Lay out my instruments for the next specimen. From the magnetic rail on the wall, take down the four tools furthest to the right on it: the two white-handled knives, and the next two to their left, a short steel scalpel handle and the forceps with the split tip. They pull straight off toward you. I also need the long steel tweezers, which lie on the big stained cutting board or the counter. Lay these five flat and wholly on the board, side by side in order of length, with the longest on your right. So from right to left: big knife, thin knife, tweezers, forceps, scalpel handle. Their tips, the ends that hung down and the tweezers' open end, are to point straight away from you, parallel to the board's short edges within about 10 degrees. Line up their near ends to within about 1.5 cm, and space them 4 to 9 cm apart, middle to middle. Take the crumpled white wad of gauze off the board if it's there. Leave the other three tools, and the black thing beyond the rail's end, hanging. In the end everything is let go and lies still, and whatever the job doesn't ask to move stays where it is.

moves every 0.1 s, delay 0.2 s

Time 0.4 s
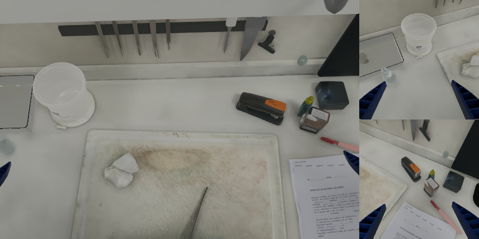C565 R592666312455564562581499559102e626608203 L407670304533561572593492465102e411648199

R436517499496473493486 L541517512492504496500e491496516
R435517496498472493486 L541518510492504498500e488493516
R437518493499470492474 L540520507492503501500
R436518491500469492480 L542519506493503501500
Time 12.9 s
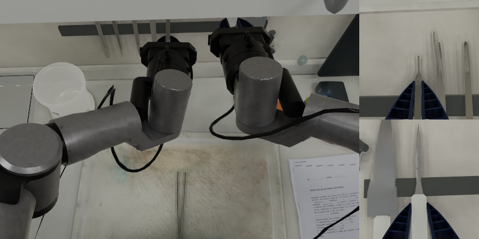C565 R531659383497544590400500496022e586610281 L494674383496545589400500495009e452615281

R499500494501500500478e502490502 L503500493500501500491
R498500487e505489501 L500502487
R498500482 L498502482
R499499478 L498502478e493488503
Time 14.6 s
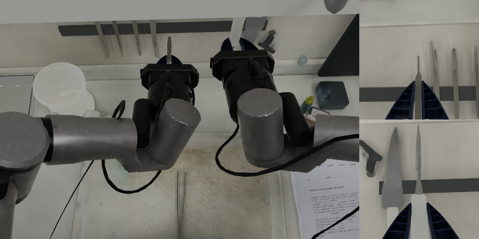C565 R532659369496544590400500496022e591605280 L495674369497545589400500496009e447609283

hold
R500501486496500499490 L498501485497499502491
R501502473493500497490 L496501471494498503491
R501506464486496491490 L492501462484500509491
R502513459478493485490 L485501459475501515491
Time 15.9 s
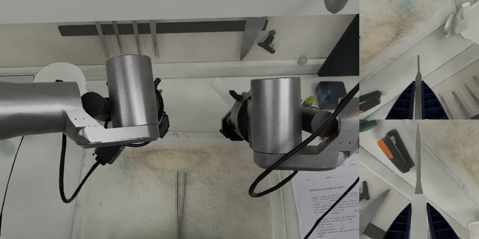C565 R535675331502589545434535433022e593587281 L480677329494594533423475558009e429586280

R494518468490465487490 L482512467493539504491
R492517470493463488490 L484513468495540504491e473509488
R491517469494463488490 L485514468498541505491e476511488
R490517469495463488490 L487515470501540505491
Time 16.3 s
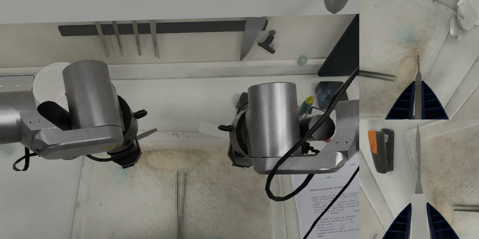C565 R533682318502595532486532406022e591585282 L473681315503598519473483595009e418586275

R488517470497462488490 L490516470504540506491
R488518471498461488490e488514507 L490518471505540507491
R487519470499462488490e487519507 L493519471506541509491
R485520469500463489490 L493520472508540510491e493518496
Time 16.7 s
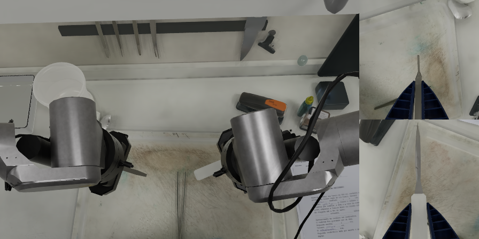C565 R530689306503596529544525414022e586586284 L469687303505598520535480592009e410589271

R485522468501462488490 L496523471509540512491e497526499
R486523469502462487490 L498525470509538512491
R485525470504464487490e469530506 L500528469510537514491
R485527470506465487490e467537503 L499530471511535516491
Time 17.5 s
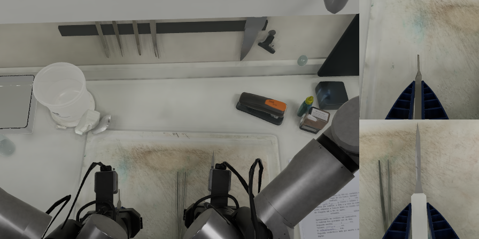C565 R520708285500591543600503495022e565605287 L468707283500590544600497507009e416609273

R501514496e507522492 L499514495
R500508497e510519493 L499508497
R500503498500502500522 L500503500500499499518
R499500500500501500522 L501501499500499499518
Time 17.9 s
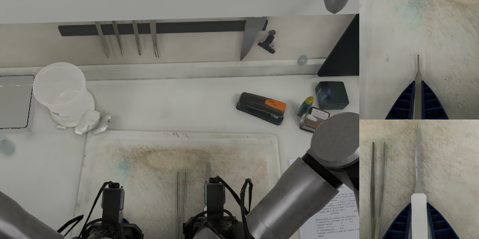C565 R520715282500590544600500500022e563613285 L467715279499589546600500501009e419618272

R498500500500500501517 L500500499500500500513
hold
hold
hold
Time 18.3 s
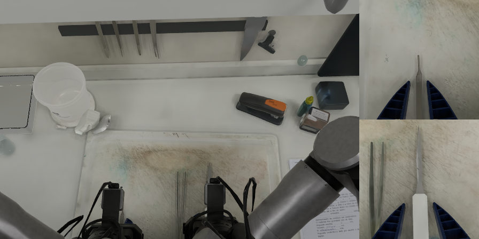C565 R520716282500590544600500499043e564615285 L467716279499589546600500502026e419618272

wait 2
R500486503 L500486500498498500500
R500473507499501501500 L500471501496496499500
R500462520498510508500 L503463513495485492500
R501457529498518514500 L504462521493475487500
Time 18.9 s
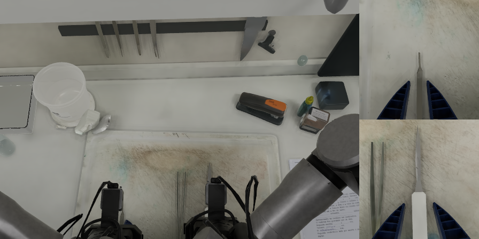C565 R520714281500590543600500499043e565614285 L467714278499590544600500503026e419617272

R504455538501526519500 L506463530493467484500
R506457541502531522500 L507465534493462483500
R510461542503534522500 L508468537495460484500
R512464541504535522500 L509470539496459485500
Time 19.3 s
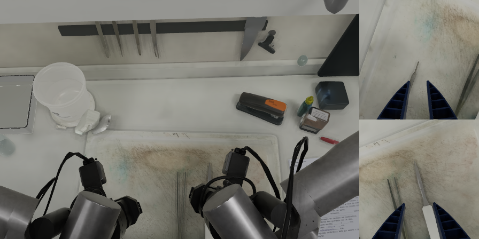C565 R521696294493591542592522468043e581601285 L468698286501595532589484544026e411602271

R512467540505534523500 L510474538497459486500
R512469541506533523500 L509475539499459487500
R513470540505532523500 L511478538500459488500
R514471541505532523500 L512479540501458488500
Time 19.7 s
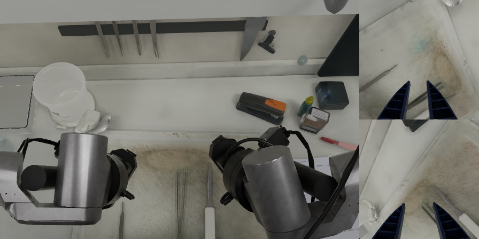C565 R524683309487586550559547434043e596596279 L471688299503596528549474583026e408597270

R516471542506533524500 L513481541503459487500
R516471541506532525500 L513481542506460487500
R516472541506530526500 L514483543509461487500
R517472542506530526500 L515484544511461487500
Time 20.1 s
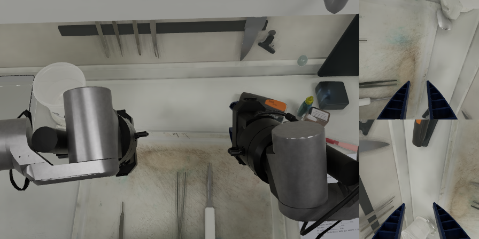C565 R529669328485576563494563423043e605596273 L475679318502594533477468592026e413597273

R518473541506529527500 L515486545514463485500
R518472541507529528500 L515487547517466483500e521505509
R518473540507528529500 L514490546520469480500e518509506
R517473540508526529500 L515489549524472480500
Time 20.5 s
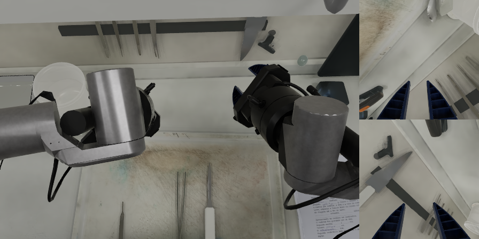C565 R535657346487565575437553443043e607600270 L479672337497586551424465555026e422602277

R517474538509524529500 L514492545524478478500
R517476536509523529500 L512493544525481476500
R514481528507519523500 L508496536521487479500
R511485522506514518500 L508498526517492484500
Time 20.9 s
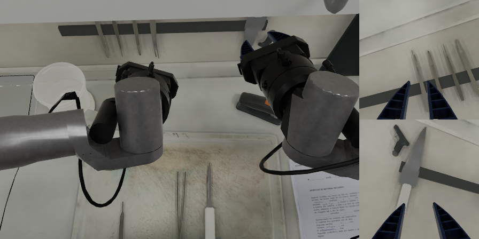C565 R542645363492551586405521479043e607605270 L484666359495562578402482508026e428609279

R505492512503507510500 L502500514509496492500e506506500
R502499504500502503500 L501503502e502496502
L499498501
hold
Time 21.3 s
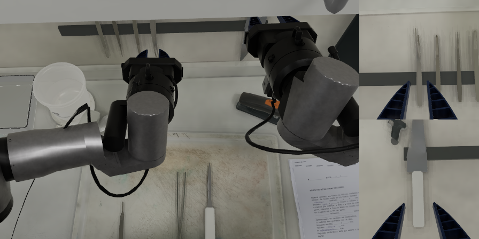C565 R546640370496545589400500496043e604610270 L487665367496545589400500496026e432617278

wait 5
R500512511 L500507513
R501524522 L501515525
R503533526 L501519529
R503534528 L501519530e527498505
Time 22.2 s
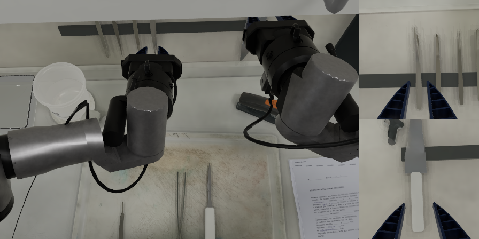C565 R545642374495544590400499495043e602612271 L486667371497545589400500496026e434616279

R502525519 L500513521e522493506
R502515511 L500505513
R500505505501500499460 L502503505500500501474
R500502502501500498460 L501501501500500500474
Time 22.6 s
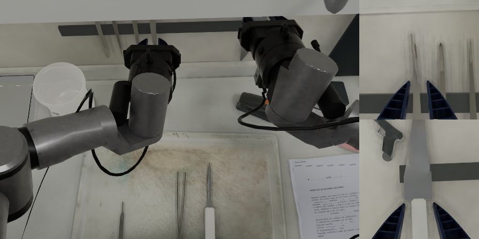C565 R545653383496545589400499496043e597617273 L486673381496545589400500496026e441616280

R500501500500500499472e501492503 L501499500500500500487e504490503
R500502499499500500478e502491503 L501500500500500500488e505488504
R500502496499499499478 L502499498500501501488
R500502493500500499478 L501500494
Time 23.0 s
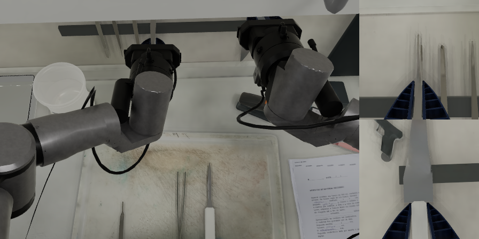C565 R545654384497544590400500496023e596616274 L486674382496546589400500495012e443615281

R500502486 L500501487
R500501481 L500501482
R500501478 L499501478e495486503
R501498477 L499502476e496484504
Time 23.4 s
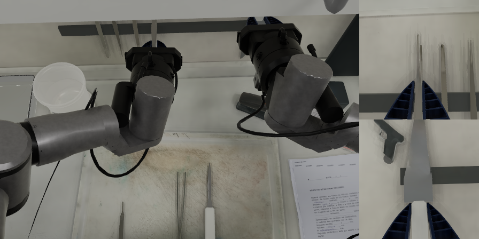C565 R545654380497544589400500496023e598616273 L486673379496545589400499496012e442613281

R501498480e512492494 L499499481
R501497484e510491496 L498500484
R501496492 L497501492
R501497498 L497502498
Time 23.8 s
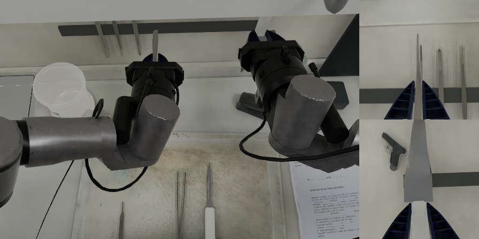C565 R546655372497545589400500496023e602616270 L487674371497546589400500496012e439610282

R502499500 L497502500
R502498500 L497502500
R501498501 L497502500
R500498501
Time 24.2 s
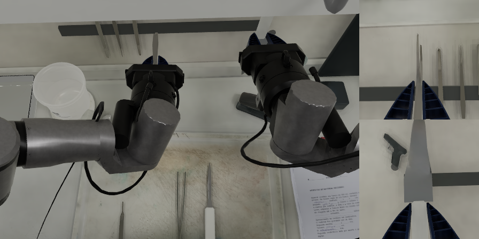C565 R546655370497545589400500496022e603615269 L487674369497545589400500497011e438609282

hold
hold
hold
hold
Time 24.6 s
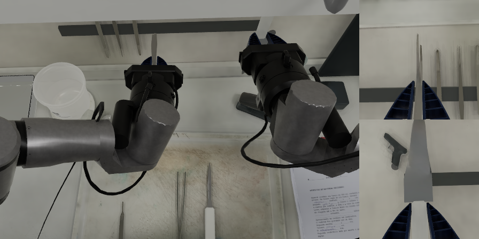C565 R546654370497545589400501496022e603614269 L487674369496546589400499496011e438609282

R501499488497499499490 L500500486498499502490
R500499476495498498490 L500500472495499504490
R498494470494492488490 L503503463486501511490
R497493468492486479490 L501504461478502517490
R496493468492482474490 L504500461474510519490
R495496468493480471490 L504500459471516520490
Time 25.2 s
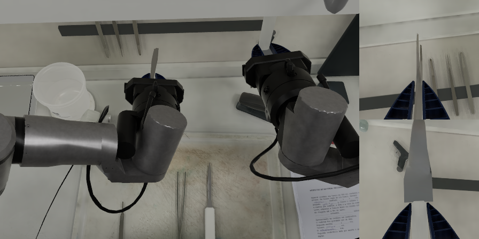C565 R547653360496552586402514488022e607608268 L486676356489559580401486496011e439604283

R495502469493478471490 L499500462472520518490e502466501
R494507469492477472490 L500501464474525515490e499473499
R494512469492476473490 L496503466478529514490
R494515469492475474490 L497505466479531512490
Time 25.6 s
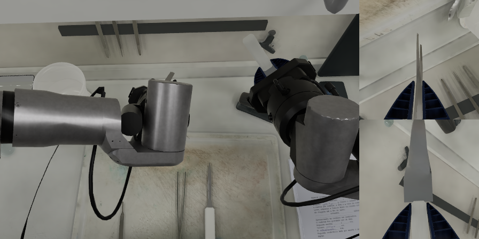C565 R546653347496561579425550457022e610597268 L487678338486585551412466533011e440591284

R494520468492474475490 L496507467482534510490
R493523468492473475490 L496508469485536508490
R493527467492472476490 L495510469488537508490
R492528467492472477490 L495512469490538507490
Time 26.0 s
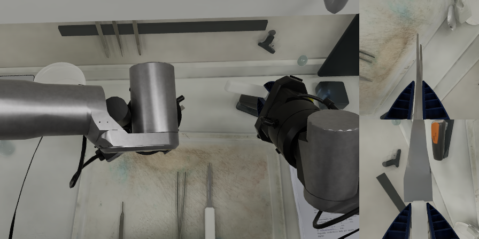C565 R544660334494571571472567431022e611591267 L486680324491595529448470580011e437587283

R494531466492472478490 L495513469492539507490e486509498
R492532465492471479490 L495514471494540506490e487511498
R492534463492470479490 L497516471497540506490
R491535463493469479490 L496516472499540507490
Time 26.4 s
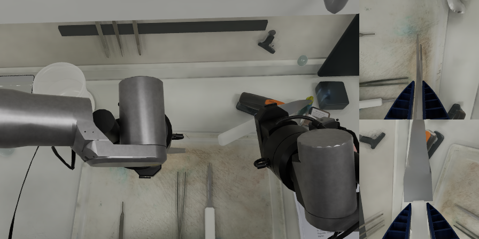C565 R542672321492579561527560425022e610590269 L485685311495598520506480598011e432588282

R491536462493469480490 L497518471501541508490
R491537461494469480490 L497519473503540508490e498516500
R492538461496469480490 L499521470504540509490e501523501
R493540458496468480490 L500524469505539510490
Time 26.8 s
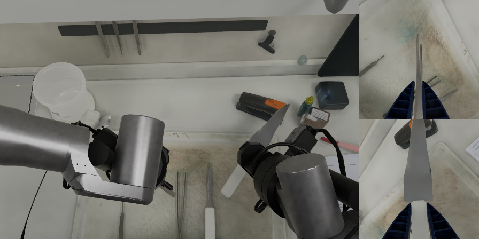C565 R540684308493585552570542442022e605592273 L484691302496597522556484581011e431589281

R495541459497471481490e476537511 L500527469508538511490
R497541462498475482490e473542507 L500529470510536512490e520534501
R498538467499484486490 L500531472509528511490e519542498
R498534475501490490490 L501533474507519508490
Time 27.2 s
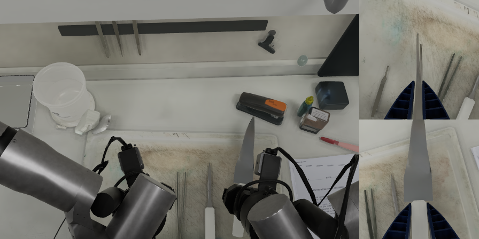C565 R538699294496587549597516481022e595602279 L484700292497594534593490535011e434597282

R499527483501496495490 L500528482504509504490
R501522488501500498490 L499523489
R502514494 L499514496e494521493
R501509494 L500507497e491516493
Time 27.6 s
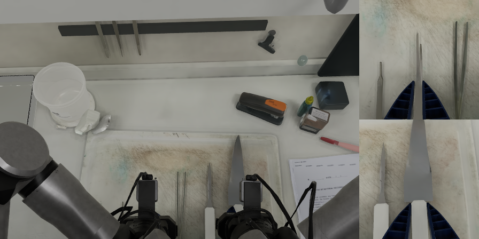C565 R537713285500586551600501497022e586616279 L485713283498589545600500505011e442613281

R500504497499500499522 L500503498500499500518
R500503497499500499522 L501500499500500500518
R500502497499500500517 L501500499500500500513
R500501497e503503497
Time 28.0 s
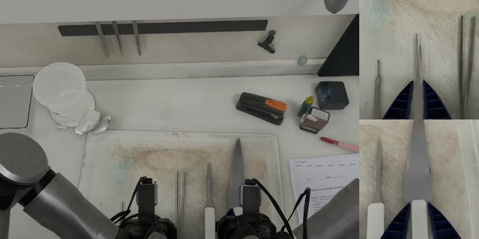C565 R537715284501586551600500497033e585619278 L485716282497589545600500506021e440618279

R500501497
R501502497
R501501498
hold
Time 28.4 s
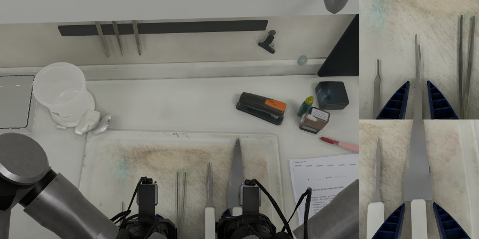C565 R537715284501586551600500497043e585620278 L485716282497589545600500506028e440618279

hold
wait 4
R499489500497500500500 L500489500497500500500
R499478499493500500500 L500478499494500500500
R507465508493503503500 L491466506493496497500
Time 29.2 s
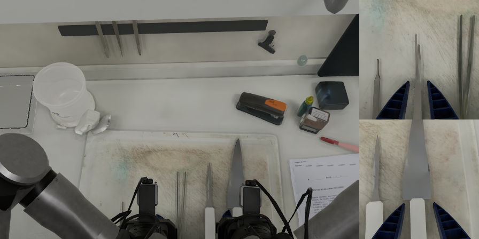C565 R538715283502587549600500496043e586618278 L485715281497590544600501506028e439617279

R517458512493507505500 L481459510492493496500
R532457519494512506500 L465458518494488495500
R541459523496516508500e550438469 L456461521496484493500
R548467525498518507500 L450469521497482494500
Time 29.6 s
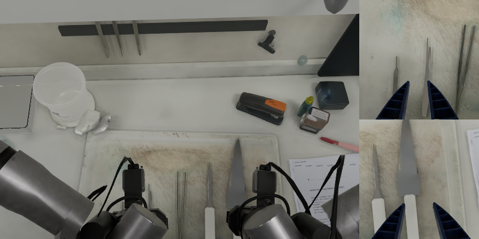C565 R543702284502593537599503489043e596603277 L478702283498594533599498513028e428603279

R548474524499518506500 L452476521498482495500
R537483519500514504500 L464484516499486496500
R525489515501510502500 L475490511500490497500
R511495507501505501500 L488495505500496498500
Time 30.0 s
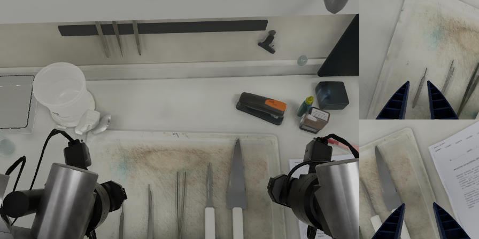C565 R561690292500595531593511466043e614584264 L459690289498596528593491537028e406588268

R504498504 L496498503
hold
hold
hold
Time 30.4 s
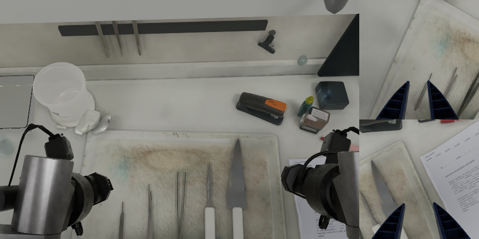C565 R565688295501595532591512460043e617581259 L455689291499596528590489542028e401585263

L500505509502496502512
L500511518505493504512
L502516528507492506529
L502518535508490506523
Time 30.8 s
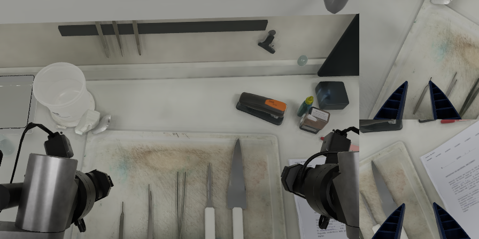C565 R565688295501595532591513460043e617581259 L454690294496595530588489546036e404587265

L501516541508489507539e527527519
L499515544508489508529e530527517
L499513545508490509528
L497510545508492510515
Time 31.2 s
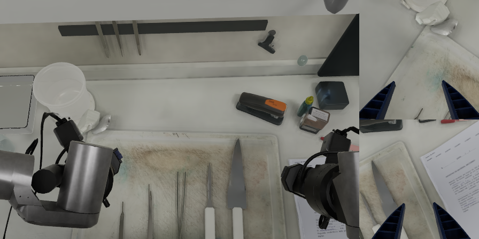C565 R565688295501595532591513460043e617581259 L453696307482591538583492556073e413595273

L496507540507493509507
L495506535506495509500
L495504528505496508500
L496503522504497506500
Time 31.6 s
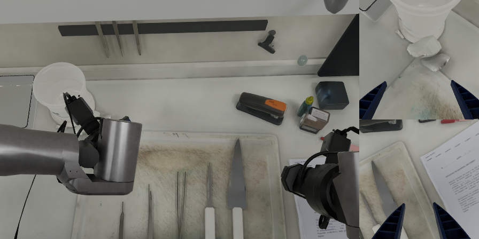C565 R565688295501595532591513460043e617581259 L451700328463581545575497566101e427603279

L498502511502499503500
L500501502
hold
hold
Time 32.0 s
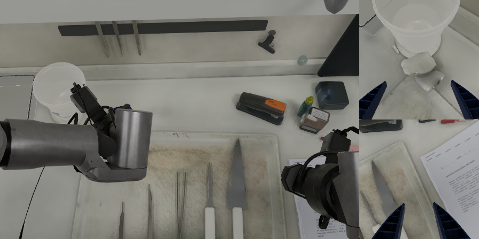C565 R565688295501595532591513460043e617581259 L449701335456577547573499568101e434606281

L494509506502496498500
L487517512504492495500
L483523515503492495500
L483525516503494496500
L487523514502497498500
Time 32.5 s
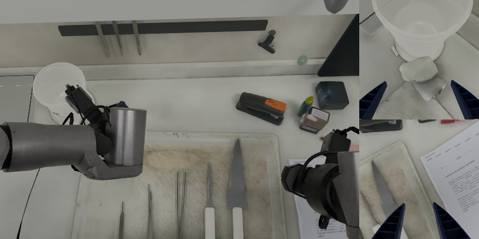C565 R565688295501595532591513460043e617581259 L447704338456576547569495572101e433609281

L489521511
L493514508
L494509504
L498504502500500500495e500508497
